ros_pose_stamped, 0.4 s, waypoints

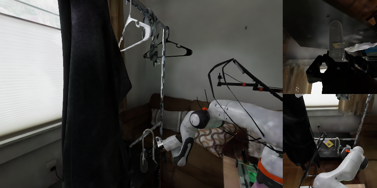R 687 -112 135, 74 33 -59, -40 92 1, 59. Camera 219 591 840, 57 -80 -19, -82 -58 1
pose: {position: {x: 0.6865, y: -0.1119, z: 0.1350}, orientation: {x: -0.178, y: 0.874, z: 0.096, w: 0.442}}
gripper: {position: 0.0586}

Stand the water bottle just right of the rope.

pose: {position: {x: 0.6827, y: -0.1124, z: 0.1287}, orientation: {x: -0.180, y: 0.878, z: 0.092, w: 0.435}}
gripper: {position: 0.0779}
